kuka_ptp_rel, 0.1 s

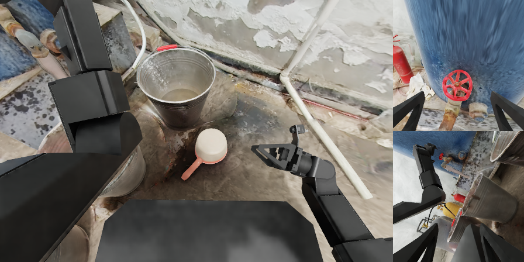R joints 6 19 7 -79 -109 42 68, 424 -142 369, 30 94 15, 39 2 -92, 55. L joints 48 -1 12 84 -52 38 -67, 642 442 685, 36 91 -21, 93 -36 2, 87. Torso joints 300. Base. Camera 220 24 823, 50 2 -87, 1 -100 -1

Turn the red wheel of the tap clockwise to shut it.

R: GRIP(56.2)
L: PTP_REL {A1 0.12, A2 -0.72, A3 0.77, A4 -2.92, A5 1.10, A6 1.27, A7 1.70}
L: GRIP(87.1)
